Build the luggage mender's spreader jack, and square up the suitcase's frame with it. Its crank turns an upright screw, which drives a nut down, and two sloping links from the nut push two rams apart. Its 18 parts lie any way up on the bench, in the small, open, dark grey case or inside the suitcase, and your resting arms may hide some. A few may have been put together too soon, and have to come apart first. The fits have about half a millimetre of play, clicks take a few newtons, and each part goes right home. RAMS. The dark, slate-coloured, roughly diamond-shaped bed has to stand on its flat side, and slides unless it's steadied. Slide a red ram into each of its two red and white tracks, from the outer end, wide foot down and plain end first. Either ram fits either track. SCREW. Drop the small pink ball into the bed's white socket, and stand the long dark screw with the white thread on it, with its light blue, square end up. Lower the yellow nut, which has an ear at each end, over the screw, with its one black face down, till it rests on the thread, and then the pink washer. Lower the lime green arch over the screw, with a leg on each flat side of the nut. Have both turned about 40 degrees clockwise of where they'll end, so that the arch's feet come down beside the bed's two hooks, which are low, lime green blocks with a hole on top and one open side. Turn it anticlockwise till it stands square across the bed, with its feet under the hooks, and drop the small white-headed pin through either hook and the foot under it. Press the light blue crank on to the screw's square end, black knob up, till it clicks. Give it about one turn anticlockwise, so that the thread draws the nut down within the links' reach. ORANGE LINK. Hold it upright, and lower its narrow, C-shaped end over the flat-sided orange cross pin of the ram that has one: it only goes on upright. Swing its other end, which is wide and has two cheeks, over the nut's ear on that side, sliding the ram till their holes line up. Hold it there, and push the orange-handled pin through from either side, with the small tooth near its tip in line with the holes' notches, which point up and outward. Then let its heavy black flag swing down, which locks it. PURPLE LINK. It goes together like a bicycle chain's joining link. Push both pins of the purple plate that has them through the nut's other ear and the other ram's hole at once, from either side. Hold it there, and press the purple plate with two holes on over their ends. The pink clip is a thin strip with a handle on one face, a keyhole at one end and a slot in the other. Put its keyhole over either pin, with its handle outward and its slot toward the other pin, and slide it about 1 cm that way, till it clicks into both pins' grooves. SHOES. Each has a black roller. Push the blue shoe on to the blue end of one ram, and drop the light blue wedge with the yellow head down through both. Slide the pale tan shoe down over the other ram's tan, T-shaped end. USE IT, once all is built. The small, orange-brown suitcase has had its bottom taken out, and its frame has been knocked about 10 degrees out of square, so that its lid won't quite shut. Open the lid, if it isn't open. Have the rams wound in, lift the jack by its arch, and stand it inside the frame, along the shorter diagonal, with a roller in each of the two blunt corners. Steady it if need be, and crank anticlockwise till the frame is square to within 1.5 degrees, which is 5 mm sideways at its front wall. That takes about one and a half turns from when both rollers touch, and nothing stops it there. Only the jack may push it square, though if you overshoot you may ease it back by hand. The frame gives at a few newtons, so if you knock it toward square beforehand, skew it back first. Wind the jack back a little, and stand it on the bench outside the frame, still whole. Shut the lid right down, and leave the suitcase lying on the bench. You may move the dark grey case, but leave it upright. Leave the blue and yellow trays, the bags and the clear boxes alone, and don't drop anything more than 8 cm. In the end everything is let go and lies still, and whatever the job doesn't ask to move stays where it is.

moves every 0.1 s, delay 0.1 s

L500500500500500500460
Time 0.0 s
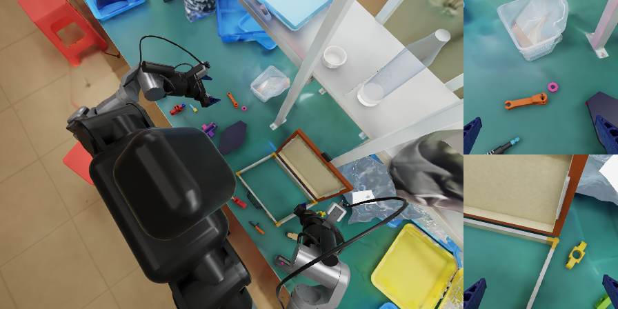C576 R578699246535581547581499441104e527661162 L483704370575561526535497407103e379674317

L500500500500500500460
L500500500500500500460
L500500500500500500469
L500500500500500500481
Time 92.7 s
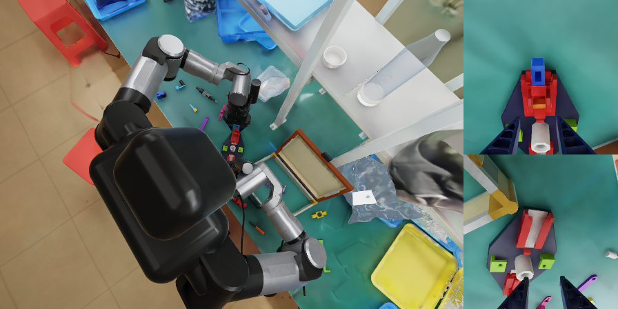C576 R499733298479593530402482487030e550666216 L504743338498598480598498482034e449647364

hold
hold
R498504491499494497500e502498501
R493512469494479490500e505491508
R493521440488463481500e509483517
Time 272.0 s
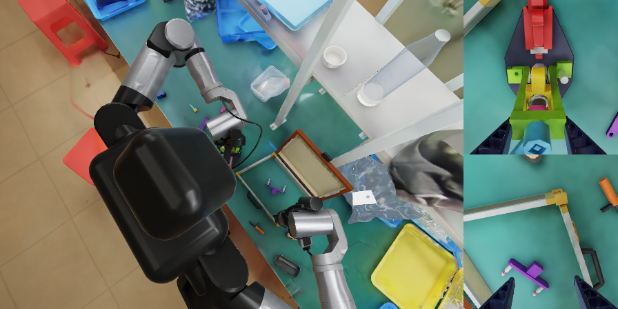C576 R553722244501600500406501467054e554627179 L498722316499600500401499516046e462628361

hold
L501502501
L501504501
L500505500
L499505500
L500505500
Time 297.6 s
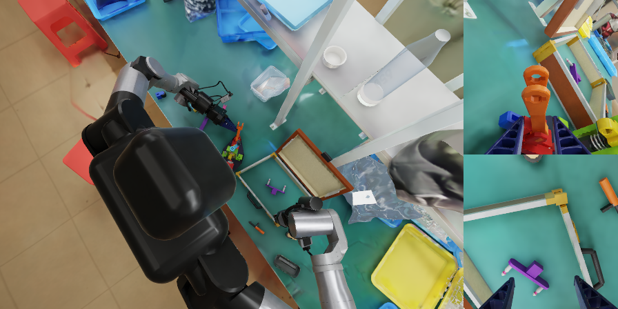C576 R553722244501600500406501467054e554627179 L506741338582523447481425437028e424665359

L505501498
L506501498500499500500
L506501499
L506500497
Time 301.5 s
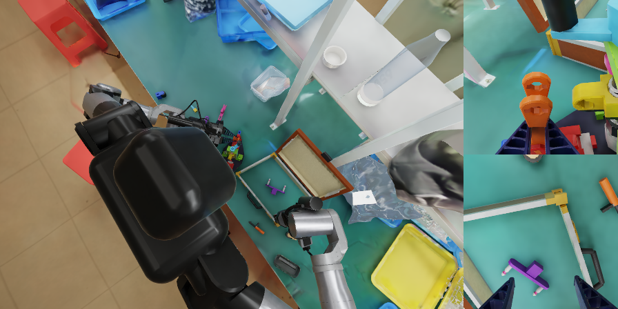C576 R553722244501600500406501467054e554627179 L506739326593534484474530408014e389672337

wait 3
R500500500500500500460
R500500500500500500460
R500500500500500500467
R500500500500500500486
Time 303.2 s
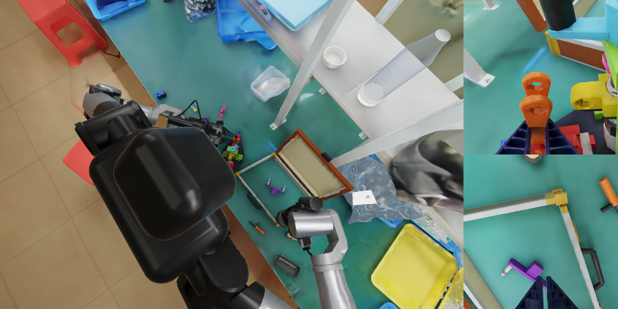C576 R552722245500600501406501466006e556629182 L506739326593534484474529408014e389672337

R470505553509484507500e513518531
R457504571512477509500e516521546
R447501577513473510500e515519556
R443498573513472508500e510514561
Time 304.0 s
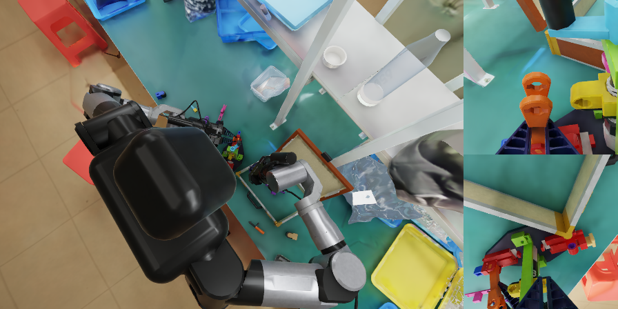C576 R517722291474594520443502418006e562638214 L506739326593535484473529408014e389672337

R499501502
hold
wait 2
R497508503500499500500e499505505
R490527512502495501500e495520514
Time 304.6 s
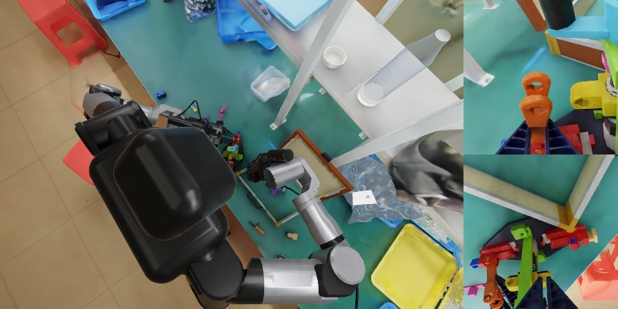C576 R516723292474594520444502417006e560641218 L506739326593535484473529408014e389672337

R481549518503491501500e488537522
R474562517503490501500e482545525
R471558513503490501500e480542522
R480540507502494500500e485528514
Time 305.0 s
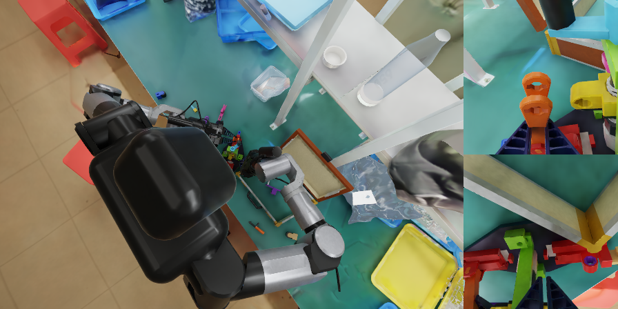C576 R506744299469593522457507410006e556652225 L506739326593535484473529408014e389672337

R492518502e493512505
R499504500
hold
hold
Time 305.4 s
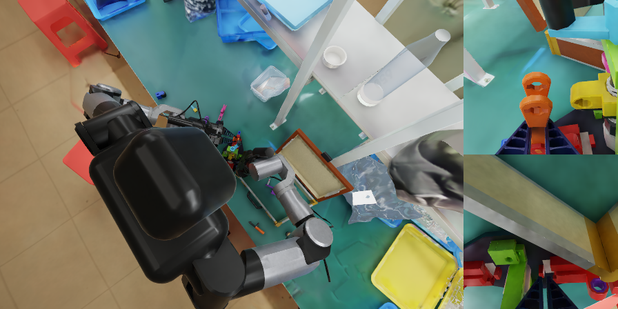C576 R505748300469593522459508409006e553658228 L506739326593535484473529408014e389672337

hold
R501504500
R502508501
R503510500
R502509500
R501506500
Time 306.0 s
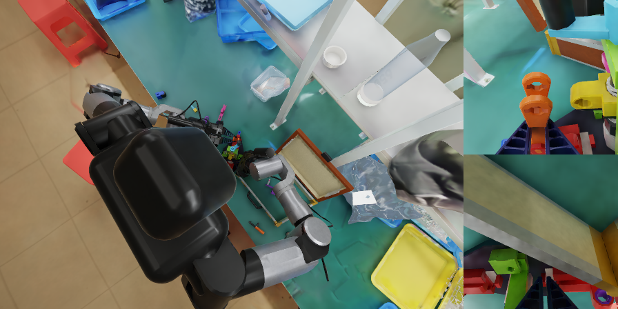C576 R506751300470593522459508409006e553659228 L506739326593535484473529408014e389672337

R501505500
R501505500
R501506500
R501505501
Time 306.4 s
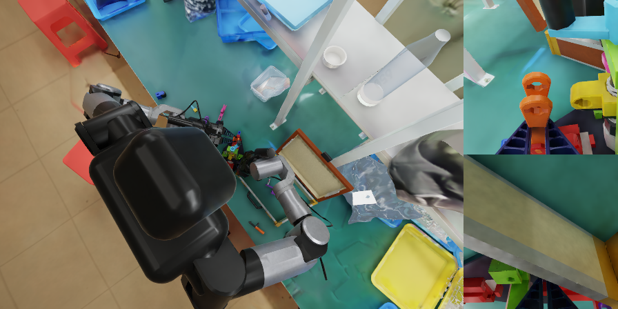C576 R506753301469593522459508409006e552660229 L506739326593535484473529408014e389672337

R502505501
R501503502
R501502502
R501500503
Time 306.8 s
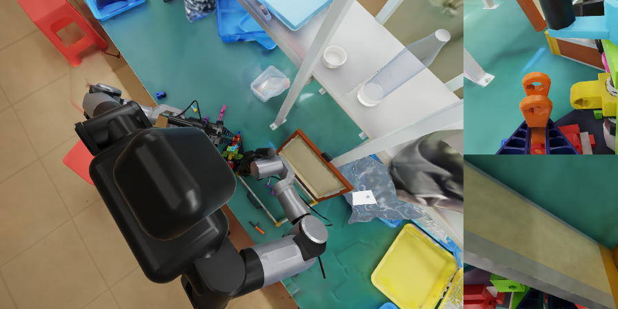C576 R506755301469593522459508409006e551661229 L506739326593535484473529408014e389672337

R501500503
R501500504
R501500504
R502500504
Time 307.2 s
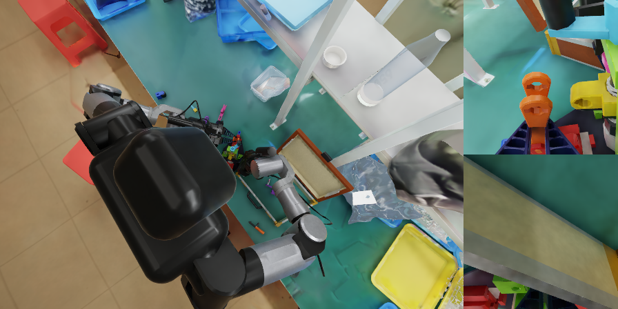C576 R507755302469593522459508409006e551661230 L506739326593535484473529408014e389672337

R501502502
R501503501
R501505500
R501506499
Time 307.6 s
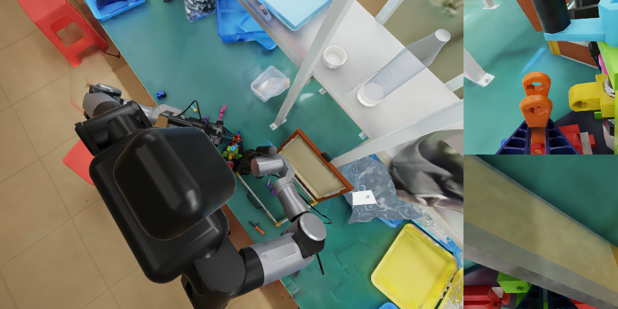C576 R507755303469592522459508409006e551661231 L506739326593535484473529408014e389672337

R501506498
R501506498
R501506498
R501506498
R501506498
R501506498
R501506498
R501506498
R501506498
R502506498
R502506498
R501506498
R501506498
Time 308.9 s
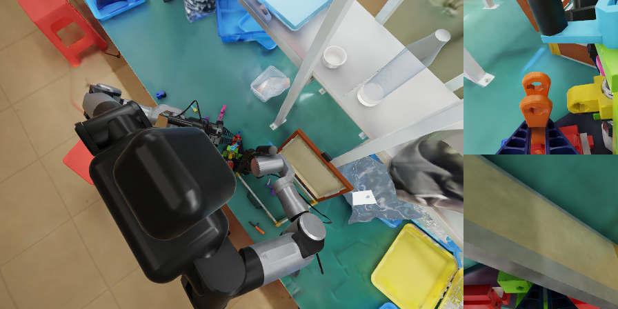C576 R507755303469592522459508409006e550661231 L506739326593535484473529408014e388672336

R501506498
R501506498 L500500499504500500490
R502506498 L499501498509500501490
R502506497 L499502497511500499490
R502506497 L499502497512500497490
R502506497 L499502498513499496490
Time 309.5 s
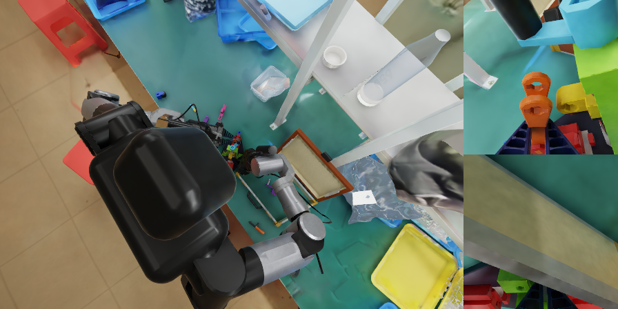C576 R506755304469592522459508409006e550661231 L506740325593535489473544414014e386675330

R502506497 L499502499513499496490
R502506496 L499503499512499496490
R502506496 L499503499512499497490
R502506496 L499503499513500497490
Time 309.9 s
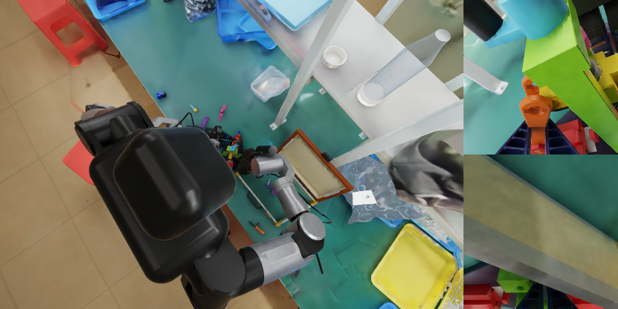C576 R506755304469592522459508409006e550661231 L506740324595531496477561424014e385679320

R502506496 L498503497513500496490
R502506496 L499503498507500498490
R502506496 L499502499
R502506496
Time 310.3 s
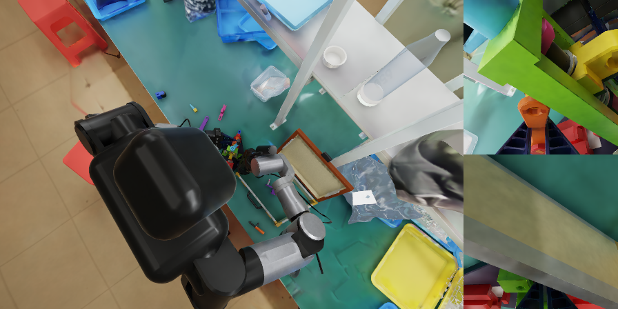C576 R506755304469592523459508409006e550661231 L505741324596528500479570432014e385681314

R502506496
R502506496
R502506496
R502506496
R502506496
R502506496
R502506496
R502506496
R502506496
R502506496
R502500496
R502494496
R502489496
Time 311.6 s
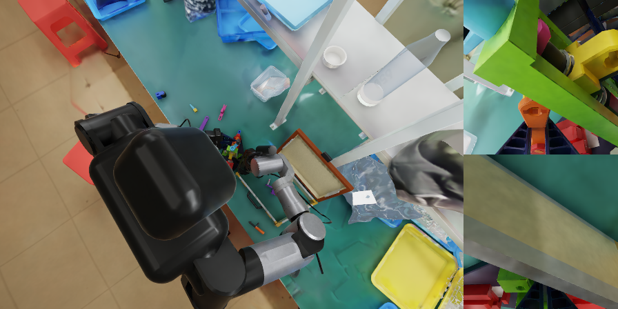C576 R507755303469593522458507409006e551661231 L505741323596528499479570432014e385681314

R501487500
R501486501500500500522
R501485501500500500522
R502484501501500500513
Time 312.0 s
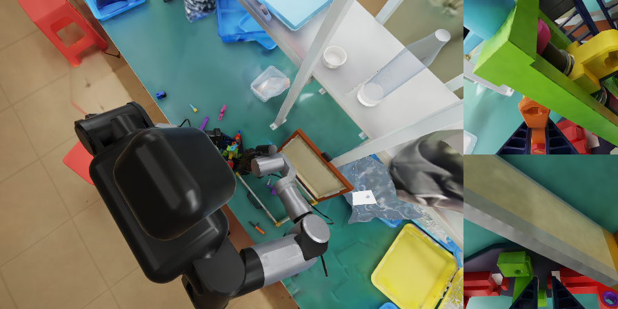C576 R507749303469593521459507409026e553658230 L505741323596528499479570432014e385681314

R501484500
R501485500
R500485501
R501484501
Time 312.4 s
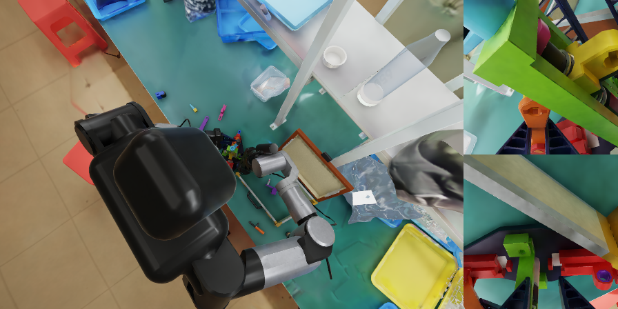C576 R507744303469592522459508409027e554655229 L505741323596528499479570432014e385681314

R501484500
R501484501
R501484501
R501486501
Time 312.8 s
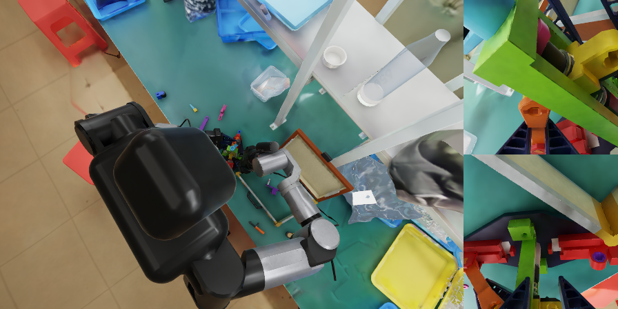C576 R507738303469592522459508409027e556652229 L505741323596528499479570432014e385681314

R501492500
R501497500
R502499500
R502499500
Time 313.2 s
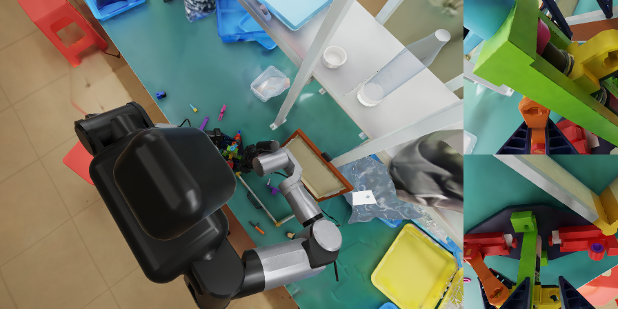C576 R507736303469592522459508409027e556651229 L505741323596528499479570432014e385681314

R502499500
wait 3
R504501496497504502500e501500497
R514503483491514506500e503501486
R527507465483527510500e505502470
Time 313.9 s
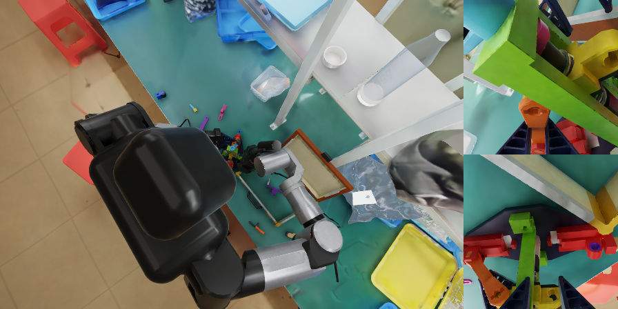C576 R509736300467592520451501413027e557650224 L505741323596528499479570432014e385681314

R535509447475538514500e506501457
R537506435470546518500e504499448
R536500427467551519500e501495442
R532494425467552520500e497490440
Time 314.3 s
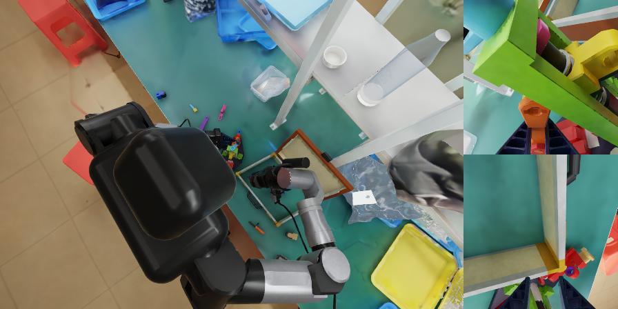C576 R523737274452588507416457468027e558649206 L505741323596528499479570432014e385681314

R526488428469549520500e493486444
R522484435471544518500e491483451
R517482447475537515500e490483460
R512483461482528512500e491485470
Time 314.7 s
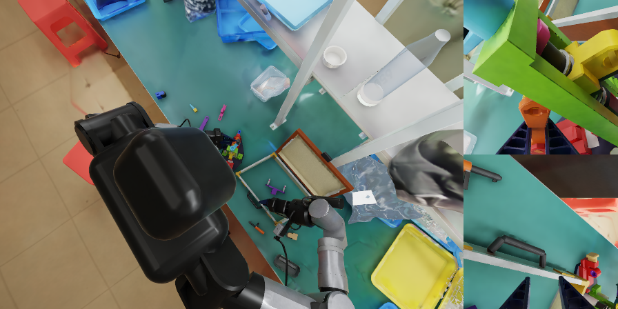C576 R532730248435575509434438542027e556644187 L505741323596528499479570432014e385681314

R507489477490517507500e494490482
R503497491496507502500e498496493
hold
hold
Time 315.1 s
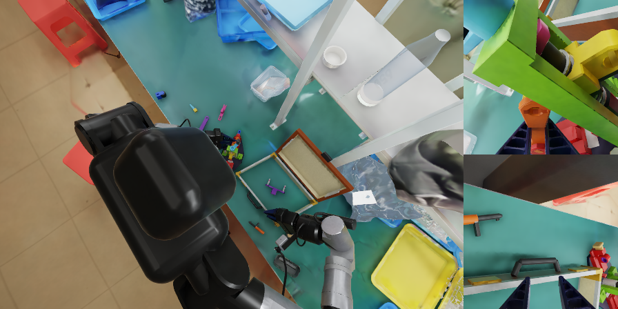C576 R534727243432572512445439557027e554641181 L505741323596528499479570432014e385681314

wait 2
R499502498497504502500e500501500
R498507493491514507500e498504498
R497515486484526513500e495508494
R498522479477536518500e493511492
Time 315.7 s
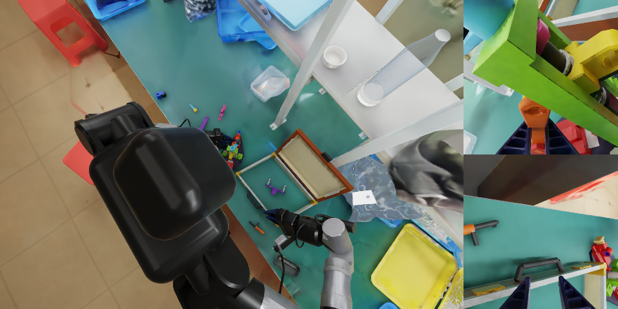C576 R533730241428567518464442573027e553642180 L505741323596528499479570432014e385681314

R501527474473542520500e491512491
R504531469471544520500e490512489
R507532465471543520500e490512489
R508529465474538517500e490510491
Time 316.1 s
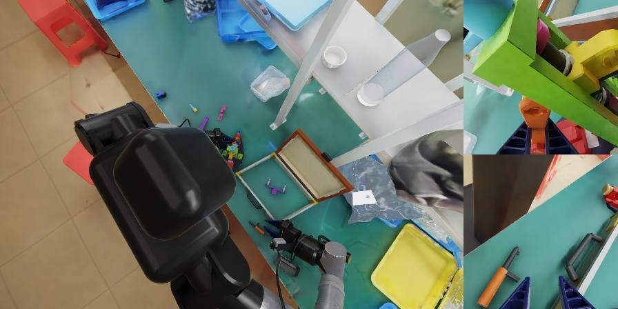C576 R535740230428557540532476592027e549646176 L505741323596528499479570432014e385681314

R507524469479530512500e492507492
R504515479487518507500e495504495
R502507489494507503500e498502498
R501502497
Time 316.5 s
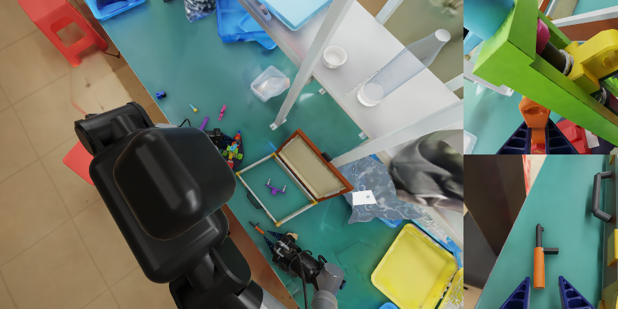C576 R537747221434558548559500581027e547648173 L505741323596528499479570432014e385681314

hold
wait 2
R497504501
R495507502
R495508502
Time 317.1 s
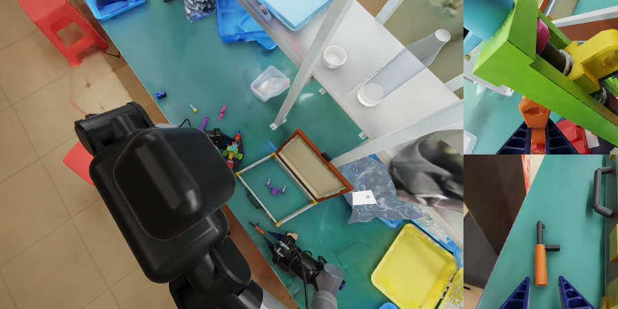C576 R536748222434557548559500580027e547649174 L505741323596528499479570432014e385681314

R496508501
R496507501
R496506500
R497506500
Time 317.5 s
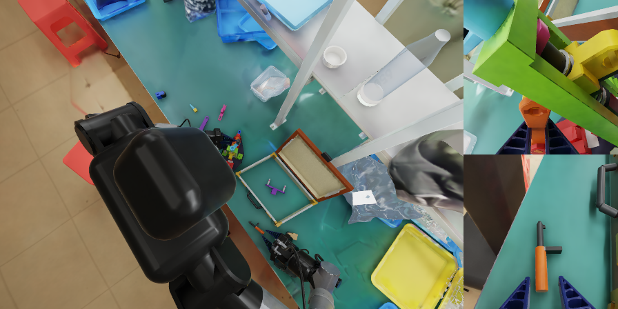C576 R535751222434557549559500580027e546651174 L505741323596528499479570432014e385681314

R497506500
R497505500
R498504499
R498504499
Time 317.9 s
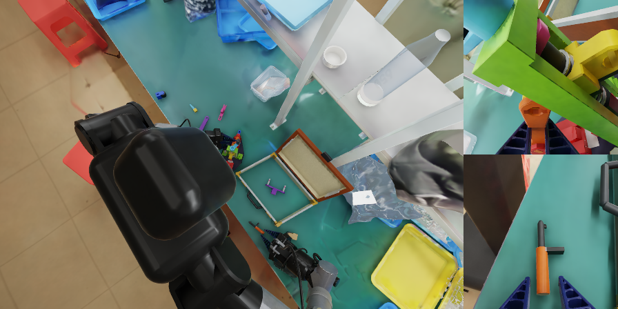C576 R534752223434557549559500580027e546652175 L505741323596528499479570432014e385681314

R498504500
R498505500
R498505500
R498505500
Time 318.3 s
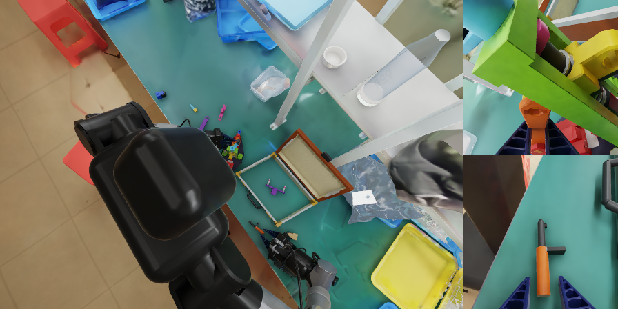C576 R533754223434557549559500580027e546653175 L505741323596528499479570432014e385681314

R498504500
R498504500
R498505500
R498505501
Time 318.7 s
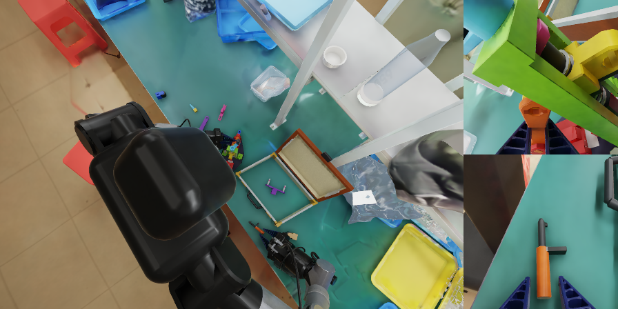C576 R533755223434557549559500580027e546654175 L505741323596528499479570432014e385681314

R498504500
R499503499500499500473
R499502499500499500473
R499500500500499500486
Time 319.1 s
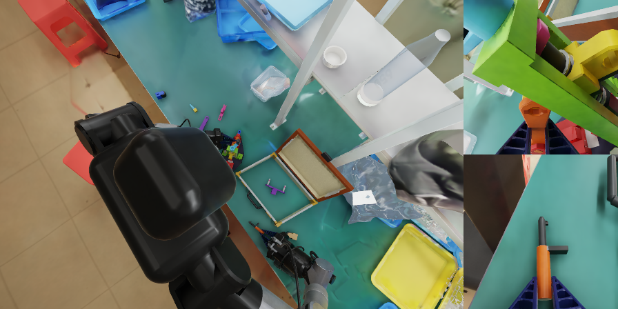C576 R533756223434557548559500581012e546655176 L505741323596528499479570432014e385681314

R499500500500500500489
R500500500500500500489
R500500499500500500489
hold
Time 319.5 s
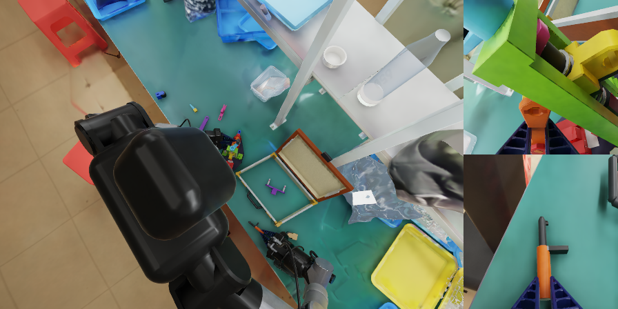C576 R532756224434557548559500581012e546654176 L505741323596528499479570432014e385681314

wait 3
R500494500
R500488500
R500485501
R500485502
R501485502
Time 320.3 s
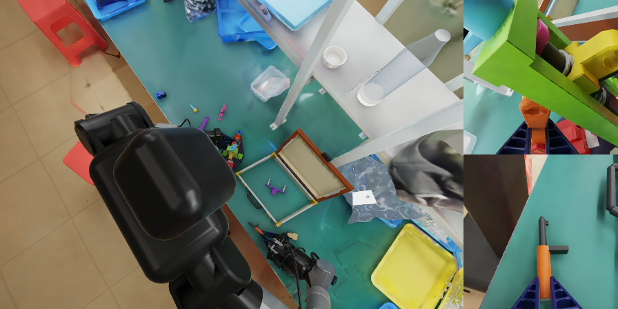C576 R532751223433557548559501581012e546650174 L505741323596528499479570432014e385681314

R501485503
R501488503
R501488503
R501486503
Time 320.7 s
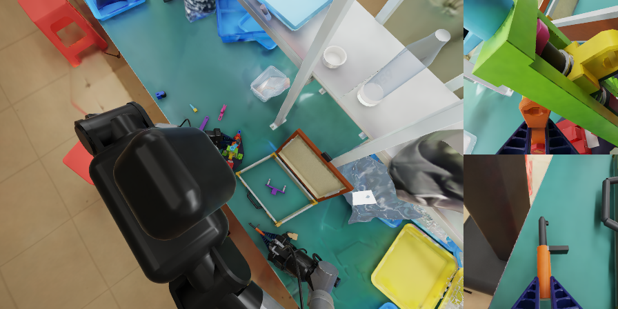C576 R532746223433557548559501581012e547645171 L505741323596528499479570432014e385681314

R502485503
R501485503
R501484503
R501484503
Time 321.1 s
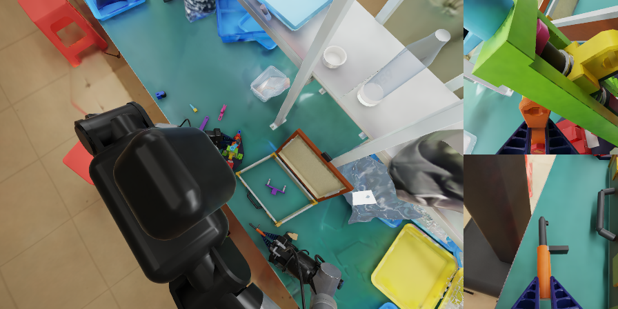C576 R532740223433557548559501581012e547640170 L505741323596528499479570432014e385681314

R501488502
R501489502
R501487503
R502484503
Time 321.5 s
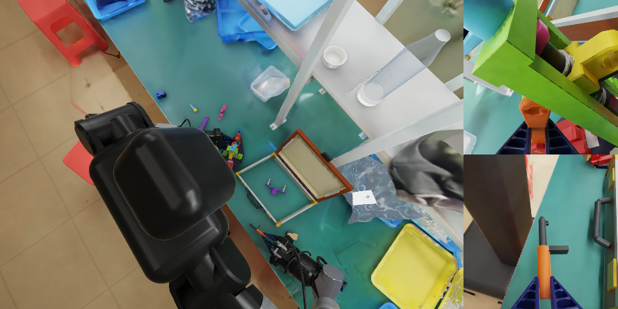C576 R532735223433557548559501581012e546636168 L505741323596528499479570432014e385681314

R501484503
R501484502
R500484502
R501488502
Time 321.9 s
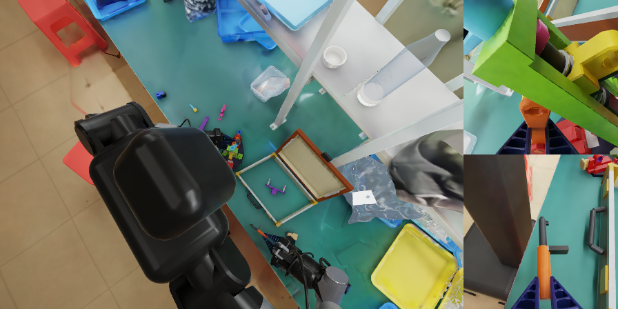C576 R532729223434558548559501581012e546631167 L505741323596528499479570432014e385681314

R500494503
R500498503
R501499502
R501499502
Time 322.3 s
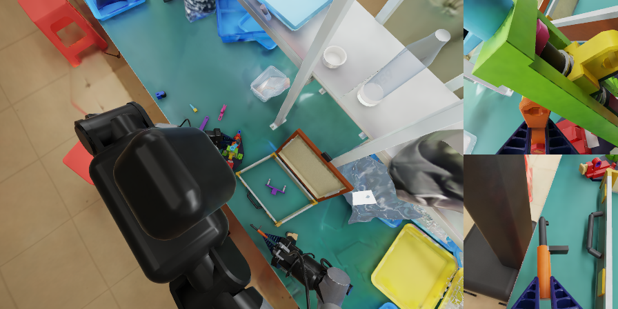C576 R532728223434557548559500581012e546630166 L505741323596528499479570432014e385681314

R501499502
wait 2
R501502506502499499490e501504502
R503507521506498498490e505513507
R506514543512497495490e509525515
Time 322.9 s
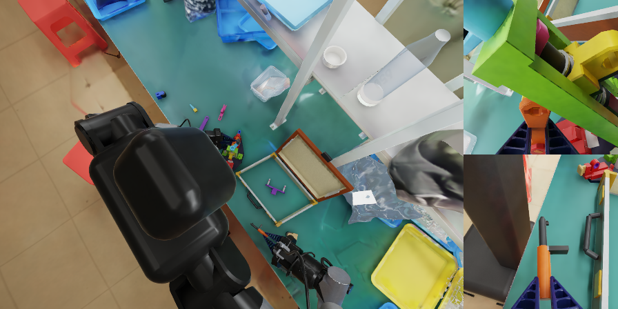C576 R533728227434556549558496582012e547633169 L505741323596528499479570432014e385681314

R506518562516495493490e512533524
R504518577518493492490e514539534
R501516590520492490490e514541544
R496512597521491489490e513538552
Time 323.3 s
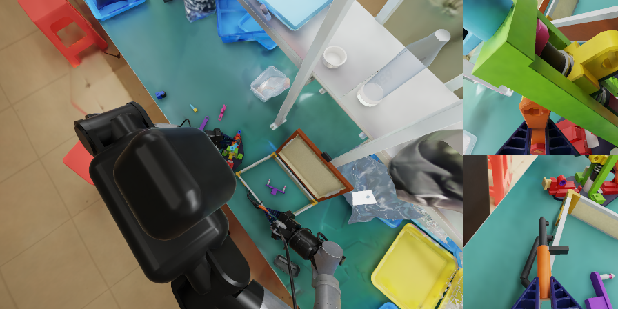C576 R535735258435550558548468582012e552646181 L505741323596528499479570432014e385681314

R488507597520490489490e510534558
R483502593519490489490e505527559
R479498584517490490490e501521557
R478496569513492491490e499514550
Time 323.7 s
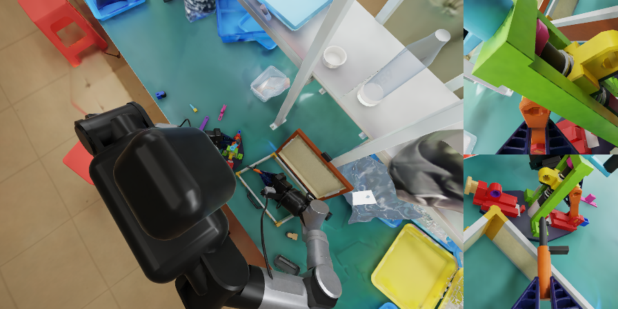C576 R528736296434543561529440574012e554657202 L505741323596528499479570432014e385681314

R481496552509494493490e497508538
R487498529505496495490e497504523
R495501511502498498490e499502509
R499503501
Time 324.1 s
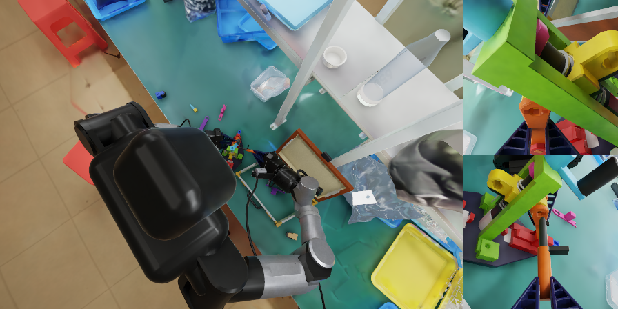C576 R523734311433542562521431570012e554661214 L505741323596528499479570432014e385681314

R499502499
R499501499
R499501499
R498501499
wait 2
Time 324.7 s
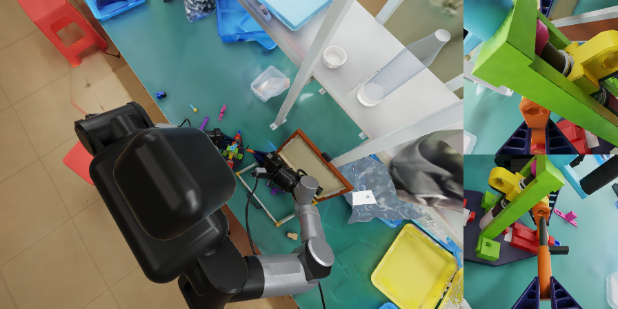C576 R523734311433542561521431570012e554661215 L505741323596528499479570432014e385680314

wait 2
L499500498499500501490
L498500497497500501490
L499500497
hold
